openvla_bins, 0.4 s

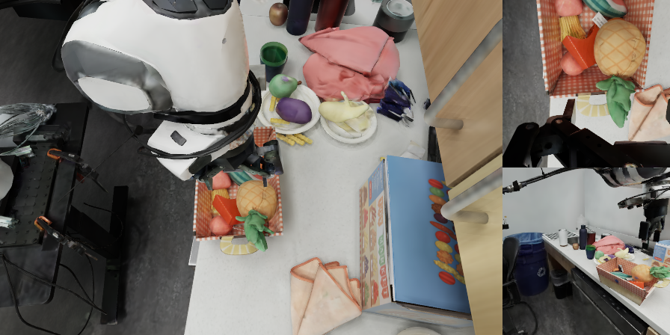R -22 27 554, 8 49 87, 100 -6 -6, 88. Camera 749, 2 -46 -89

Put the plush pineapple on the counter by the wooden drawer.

136 130 128 127 133 135 255
